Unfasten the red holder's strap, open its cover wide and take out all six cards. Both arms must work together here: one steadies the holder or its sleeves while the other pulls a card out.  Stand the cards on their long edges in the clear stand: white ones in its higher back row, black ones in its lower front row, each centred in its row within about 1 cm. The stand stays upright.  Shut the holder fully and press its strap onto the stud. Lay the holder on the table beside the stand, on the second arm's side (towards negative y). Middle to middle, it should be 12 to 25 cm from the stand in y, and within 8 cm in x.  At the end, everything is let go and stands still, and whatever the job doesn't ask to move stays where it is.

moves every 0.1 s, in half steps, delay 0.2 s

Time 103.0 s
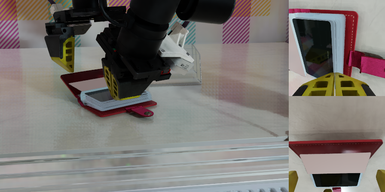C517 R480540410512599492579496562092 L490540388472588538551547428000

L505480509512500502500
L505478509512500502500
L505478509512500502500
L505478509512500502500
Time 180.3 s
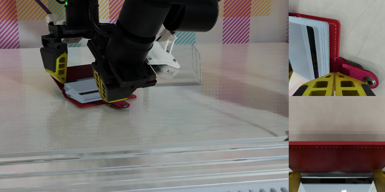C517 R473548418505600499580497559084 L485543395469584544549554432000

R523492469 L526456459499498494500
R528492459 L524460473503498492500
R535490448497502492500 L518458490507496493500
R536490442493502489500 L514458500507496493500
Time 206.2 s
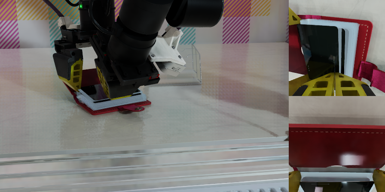C517 R481548408506600500580496559084 L487541393472583549545556430000

R487500518 L503524480486496496500
R485500522 L502524482488496496500
R482498526503500505500 L505524480486496496500
R483500524505500507500 L505526480486496496500
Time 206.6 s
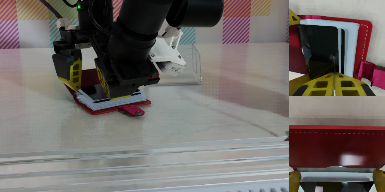C517 R481548408508600498580494559084 L487540393472582549545557431000

R483502522505500507500 L505526480486496496500
R485502522507500509500 L505526480487496494500
R485502522507500509500 L505526480487496494500
R485502522507500509500 L503526480485496494500
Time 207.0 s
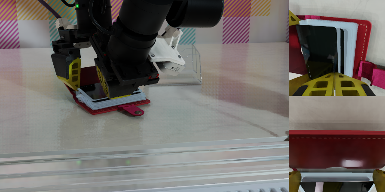C517 R481547408509600497580494559084 L487540393472582550544557431000

R483502520505500509500 L505526480487496494500
R483502520505500509500 L505526478487496494500
R483502520505500509500 L505526478485496494500
R486502516505498509500 L503526478484496496500
R486504512505498507500 L503526478484496496500
R489504509505498505500 L503526478484496496500
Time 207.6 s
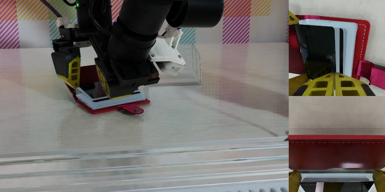C517 R481547409508600497581495558084 L487540393472582550544557431000

R493504509 L503526478484496496500
R493504507 L503524478485496494500
R493504507 L505524478485496494500
R495502507 L505524478485496494500
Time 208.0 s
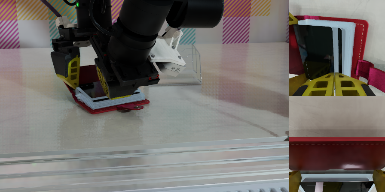C517 R480547409507600497581496559084 L487541393472582550544557431000

R495504505 L505524478485496494500
R495502505 L505524478485496494500
R497502504 L505524478487496494500
L505524478487496494500
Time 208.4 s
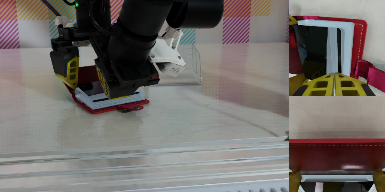C517 R480547410506600498581496559084 L487541393472582550544557431000

R499504504 L503528478487496494500
R499504504 L503532478485496494500
R499502504 L503534476487496494500
R499504504 L503536476487496494500
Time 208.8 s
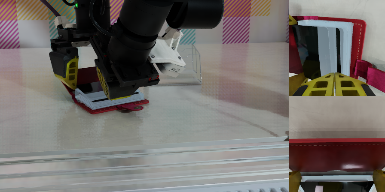C517 R479548410505600499581496559084 L487541393472582550544557431000

R499504508 L501536476484496496500
R496506512 L501534476484496496500
R494508513 L501534476484496496500
R492510517 L501534476484496496500
R494512517 L501534476484496496500
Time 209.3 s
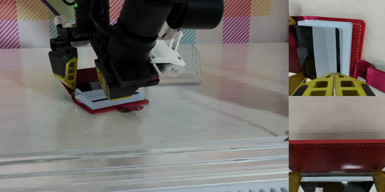C517 R478548411505600500581496559084 L487541393472582550544557431000

R496514514495500495500 L501530476486496496500
R499512510495498495500 L501530476486496496500
R498512512495498495500 L501530476486496496500
R496512514 L501530476484496496500
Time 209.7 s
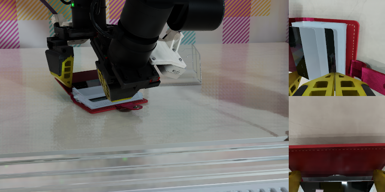C517 R476548413504600500581496559084 L487541393472582550544557431000

R498510512 L501530476484496496500
R503512506 L501530476484496496500
R508512499495500493500 L501530476484496496500
R510512497495500493500 L501530476484496496500
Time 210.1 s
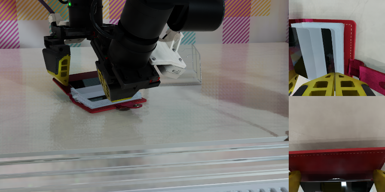C517 R475547415503600501581497559084 L487541393472582550544558431000

R510512497495500493500 L501530476484496496500
R511514495495500493500 L502530474484496496500
R511514495495500493500 L501530476484496496500
R513514494495500493500 L501530476484496496500
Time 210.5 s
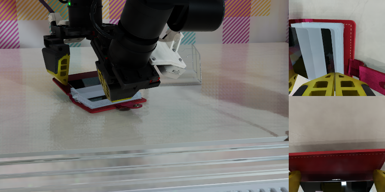C517 R474547416503600501581497559084 L487541393472582550544558432000

R513512494495500493500 L501530476484496496500
R513512492495498493500 L501530476484496496500
R513512492495498493500 L502530474484496496500
R506510499497498495500 L502534474484496496500
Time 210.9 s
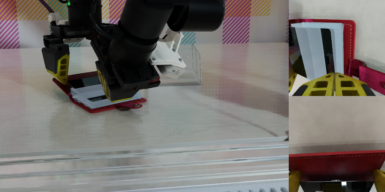C517 R474547416503600501581497559084 L487541393472582551544558432000

R501510504 L502538472485496494500
R494508511 L500538472484496496500
R492504517500498498500 L500538472484496496500
R492504517 L500538472482496496500
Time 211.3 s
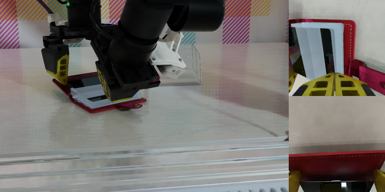C517 R474548416505600499581497559084 L487541393472581551544558432000

R492502517 L500538472482496496500
R489500521506500503500 L500538472482496496500
R487498522506500503500 L500538472482496496500
R487496522506500503500 L500538472482496496500
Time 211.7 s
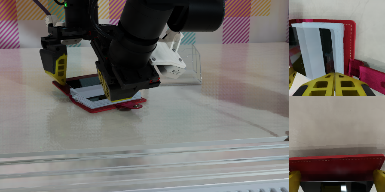C517 R473548418505600499580497559084 L487541394472581551544558432000

R487496522508498503500 L500538472482496496500
R487494520508498503500 L500538472482496496500
R492496513 L500538472482496496500
R492496513506498501500 L500538472482496496500
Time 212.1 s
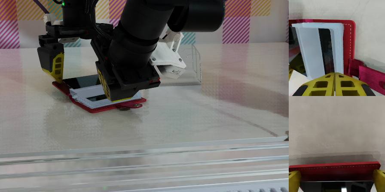C517 R471548420504600500581497559084 L487542394472581551544558432000

R497498506 L500538472482496496500
R499496506 L500538472482496496500
L500538472482496496500
L500538472482496496500
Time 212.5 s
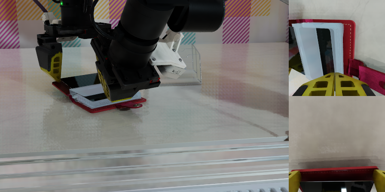C517 R470548422503600501581496559084 L487542394472581551544558432000

L500538472482496496500
L500538472482496496500
L500538472482496496500
R497496506504500501500 L500538472482496496500
R492494513508500503500 L500538472482496496500
R489492519509500505500 L500538472482496496500
R485490524513500508500 L500538472482496496500
R482480526517500510500 L500538472482496496500
R482472528518500513500 L500538472482496496500
R491452523526502518500 L500538470482496496500
R496428518531506525500 L500538470482496496500
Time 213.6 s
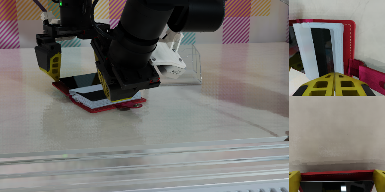C517 R469548424502600505580495560084 L487542394472581551544558432000

R503404519540510530500 L500538472482496496500
R499384518545514537500 L500538472482496496500
R486396512535512535500 L500538472482496496500
R473412508524510532500 L500538472482496496500
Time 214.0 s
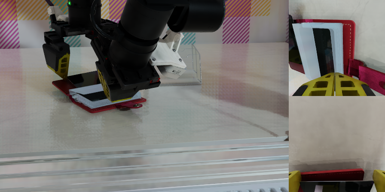C517 R474545426499598518581490558084 L487542394472581551544558432000

R467436505513508524500 L500538472482496496500
R479456493504506517500 L498538471482496496500
R486462486500506512500 L498538471482496496500
R484462484500506514500 L498538471482496496500
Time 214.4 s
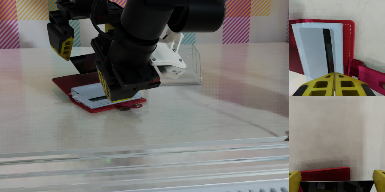C517 R473538430491595528582491556084 L487542394472581551544558432000

R486462486500504512500 L498538471482496496500
R488466486501502510500 L498538471482496496500
R490476486499500508500 L498538471480496495500
R493490489 L498538471482496496500
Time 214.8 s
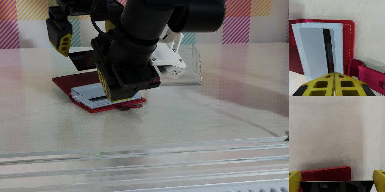C517 R472535429489595530584493553084 L487542394472581551544558432000

R497504494 L498538471482496496500
R499508494 L498538471482496496500
R501508496 L498538471482496496500
R501508496 L498538471480496495500
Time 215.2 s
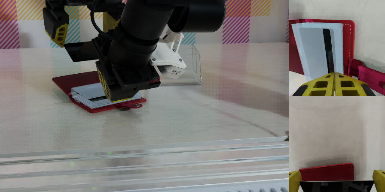C517 R471532429486594530585495553084 L487542394472581551544558432000

R502508498 L498538471482496496500
R502506498 L498538471482496496500
R502506500 L498538471482496496500
R502506500 L498538471480496495500
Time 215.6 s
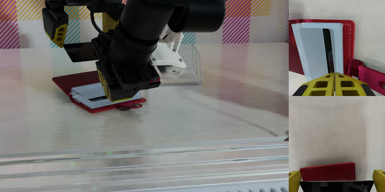C517 R471533428486595529585496553084 L487542394472581551544558432000

R502504500 L498538471482496496500
R502504500 L498538471482496496500
L498538471480496495500
L498538471480496495500
L498538471482496496500
L498538469482496496500
L498538469480496495500
R517490508510504503500 L501538466480496495500
R534478515519510509500 L506538458482496496500
R549460523528516514500 L510538455482496496500
R543426540539520522500 L515538450480496495500
R533410551546522529500 L518538444479496493500
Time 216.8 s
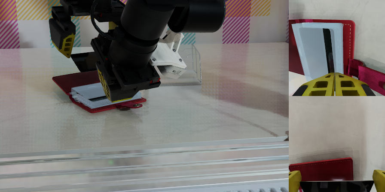C517 R477537425489595529585493553084 L487542393471580552544560433000

R536414558548524529500 L520538440477496493500
R544424559547528527500 L523538437475496492500
R546428561545528524500 L520526446479496493500
R548438561547530523500 L520506456477498495500
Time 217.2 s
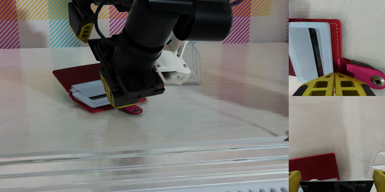C517 R484528428482587546588494546084 L488543391471580553545560434000

R550448560547528523500 L523486467477500495500
R552456558548528521500 L516484456477500495500
R552456558550528521500 L506482446480500495500
R550452560552528521500 L505476436486500496500
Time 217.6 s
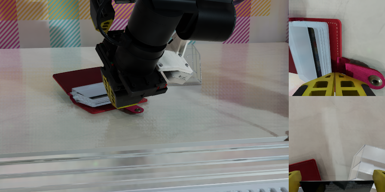C517 R493526432482578560592492537084 L490543389471582549546557432000

R552448558554528522500 L508468426486500496500
R549444557552526521500 L513464425487498494500
R543442554548524519500 L515460433489496494500
R535442551544522518500 L515456450493494493500
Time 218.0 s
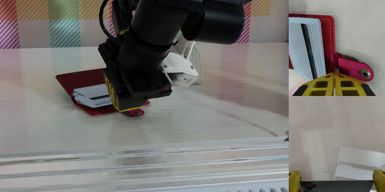C517 R502527436485565574596492527084 L491543382471583547544555429000

R522444543534518515500 L512454473497494492500
R521446537531516512500 L506458485499494494500
R522448533529514512500 L503460490499494494500
R528456530527514510500 L505460493499496494500
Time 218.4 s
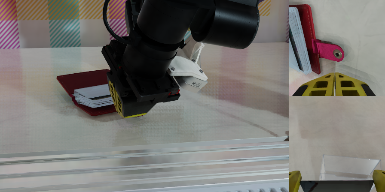C517 R506525439486556581597493521084 L492542377471585544544553427000

R528460528527514510500 L507460495499498494500
R526458528527514510500 L509460495501498492500
R526458528525514510500 L507464495501498492500
R522456527523514509500 L505472497
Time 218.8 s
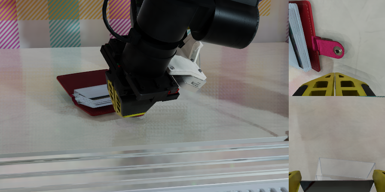C517 R509524441487550586598494518084 L492541376471585543545552428000

R519454525519512507500 L502486498
R513458520517512506500
R514460518515510506500
R514462518513510506500
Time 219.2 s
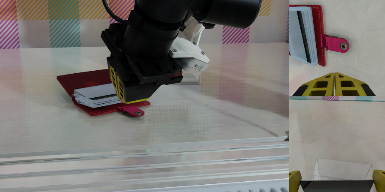C517 R510523442488546588599495516084 L493537376473586544547551428000

R514466516513510506500
R510470514512508504500
R507480509508506503500
R503492505
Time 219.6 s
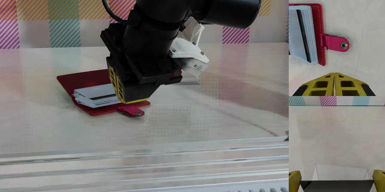C517 R511520444489543590599496514084 L493537376473586544547551428000

hold
hold
hold
hold
